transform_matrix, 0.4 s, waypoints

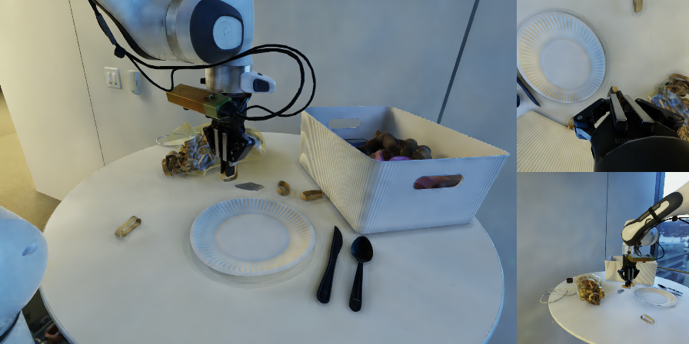R 442 -81 74, 0 2 -100, 31 95 1, 12. Camera -62 -355 346, 83 33 -44, 39 -92 4
matrix: -0.950 0.313 -0.005 0.442 0.313 0.950 0.016 -0.081 0.009 0.013 -1.000 0.074; gripper: 0.012

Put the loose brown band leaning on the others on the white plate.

matrix: -0.940 0.340 0.002 0.335 0.340 0.940 -0.002 -0.153 -0.003 -0.001 -1.000 0.073; gripper: 0.000
